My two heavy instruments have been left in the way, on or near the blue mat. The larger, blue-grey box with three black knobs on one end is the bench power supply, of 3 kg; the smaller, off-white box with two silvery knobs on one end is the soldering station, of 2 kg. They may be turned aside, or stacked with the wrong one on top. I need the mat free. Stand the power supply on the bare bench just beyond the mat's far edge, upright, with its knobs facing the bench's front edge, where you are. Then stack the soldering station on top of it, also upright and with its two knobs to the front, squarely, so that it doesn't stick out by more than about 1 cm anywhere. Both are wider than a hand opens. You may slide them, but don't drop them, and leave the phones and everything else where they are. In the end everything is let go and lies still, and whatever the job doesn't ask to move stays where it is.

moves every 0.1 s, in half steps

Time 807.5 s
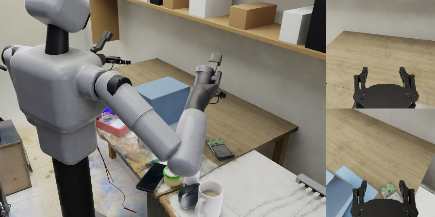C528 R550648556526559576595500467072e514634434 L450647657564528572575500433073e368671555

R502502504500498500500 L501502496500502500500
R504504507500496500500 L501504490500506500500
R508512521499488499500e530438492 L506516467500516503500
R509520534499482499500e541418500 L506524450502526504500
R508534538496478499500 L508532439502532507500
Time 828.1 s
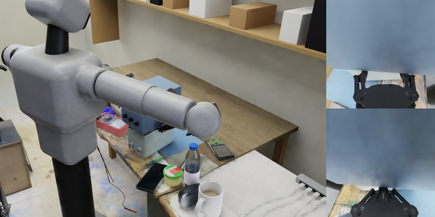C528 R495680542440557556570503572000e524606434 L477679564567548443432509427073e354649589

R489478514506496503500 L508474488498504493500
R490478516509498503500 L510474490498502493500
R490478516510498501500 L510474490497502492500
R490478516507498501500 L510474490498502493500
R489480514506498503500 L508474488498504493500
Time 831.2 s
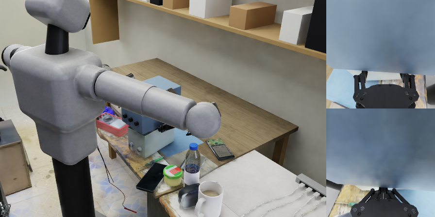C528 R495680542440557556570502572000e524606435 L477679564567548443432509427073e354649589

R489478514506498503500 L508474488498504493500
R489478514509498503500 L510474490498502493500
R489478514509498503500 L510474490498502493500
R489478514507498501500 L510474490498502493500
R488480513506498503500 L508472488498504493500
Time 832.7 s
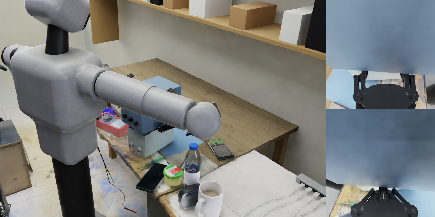C528 R495680542440557556570503572000e524606435 L477679564567548443432509427073e354649589

R490480513507498501500 L510472490498502493500
R490480513507498501500 L510472490498502493500
R489478512507496501500 L508472488497504492500
R489478512507496501500 L508472488497504492500
R489480514507498501500 L510472490498502493500
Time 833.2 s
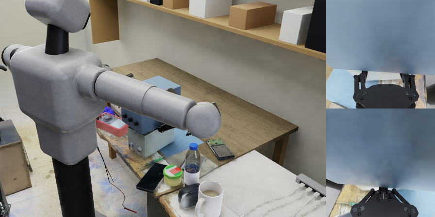C528 R495680542440557556570503572000e524606435 L477679564567548443432509427073e354649589

R490478516509498503500 L510474490498502493500
R489478514509498503500 L510472490498502493500
R489480512506498503500 L508472488498504493500
R489480512506498503500 L508472488498504493500
R490480513506498503500 L508472488498502493500
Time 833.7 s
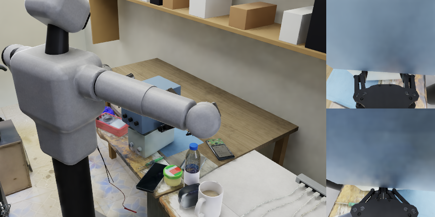C528 R495680542440557556570502572000e524606435 L477679564567548443432509427073e354649589

R490480513507498501500 L510472490498502493500
R490480513507498501500 L510472490497502492500
R489478514506498503500 L510474490497504492500
R489480514506498503500 L510474490498504493500
R489478514509498503500 L510474490498502493500
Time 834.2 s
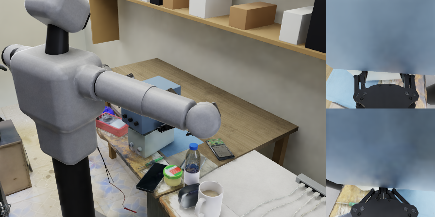C528 R495680542440557556570503572000e524606435 L477679564567548443432509427073e354649589

R490478516509498503500 L510472490498502493500
R490478513507498501500 L508472488498502493500
R489480512506498503500 L508472488498502493500
R488480513506496503500 L508472488498502493500
R489480514506496503500 L508474488498504493500
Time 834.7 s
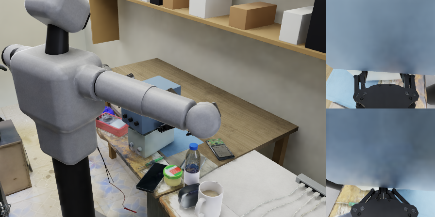C528 R495680542440557556570503572000e524606435 L477679564567548443432509427073e354649589

R489478514507498501500 L510474490498504493500
R490478516509498503500 L510472490498502493500
R490478516509498503500 L510472490498502493500
R490480513507498501500 L510472490497502492500
R489480514507498501500 L508474488497504492500
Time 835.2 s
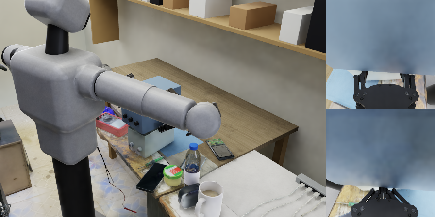C528 R495679542440557556570502572000e524606435 L477679564567548443432509427073e354649589

R488480513506498503500 L508474488498504493500
R488480513506498503500 L508474488498502493500
R490480513507498501500 L508472488498502493500
R490478513507498501500 L508472488498502493500
R489478514507498501500 L508472488498504493500
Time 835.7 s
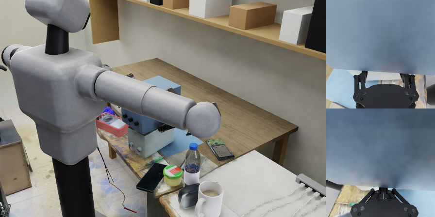C528 R495680542440557556570502572000e524606435 L477679564567548443432509427073e354649588

R489480514507498501500 L510472490498504493500
R489480514509498503500 L510474490498504493500
R489480514507496504500 L510474490498502493500
R490480513506496503500 L508472488498502493500
R490480513506498503500 L508472488497502492500
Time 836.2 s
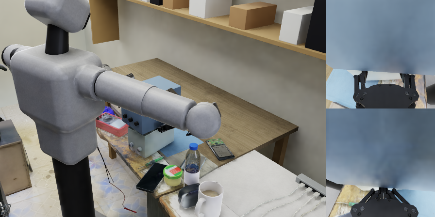C528 R495680542440557556569503572000e524606435 L477679564567548443432509427073e354649589

R489478514507498501500 L510474490497504492500
R489478514507498501500 L510474490498504493500
R490478513507498501500 L510472490498502493500
R492478514507498501500 L510470490498502493500
R492478514507498501500 L510472490498502493500
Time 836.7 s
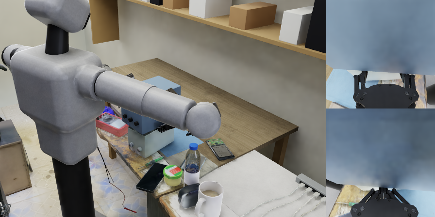C528 R495680542440557556570503572000e524606435 L477679564567548443432509427073e354649589

R489478514507498501500 L510472490498502493500
R489478514507498501500 L510472490498502493500
R490472516507498501500 L511466491498502493500
R495466517507498501500 L511460494498504493500
R501462525507496501500 L518454504500502492500
R508464532508496500500 L524454509497502492500
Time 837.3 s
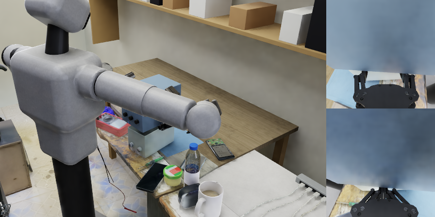C528 R496678543440557555569503572000e524607435 L478677565567549443432509427073e355648589

R519466543513498498500 L533456520497500492500
R525466549511496497500 L539458526498498493500
R535470559513496495500 L546460533500496492500
R541472567515496495500 L549462538500494492500
R543474571515496495500 L552466541500494492500
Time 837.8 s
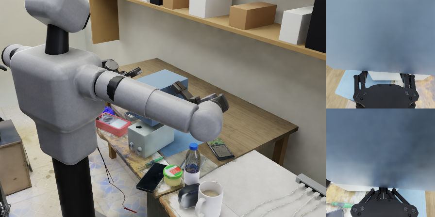C528 R505676553440557557567497574000e527613442 L486675574569548446435508424073e362648591

R544474572517496494500 L553466543500492492500
R527474553514496497500 L539468526500496492500
R527472553514496497500 L537466525500496492500
R534474563514496497500 L546466533498494493500
R528472554514498497500 L539466526500496492500
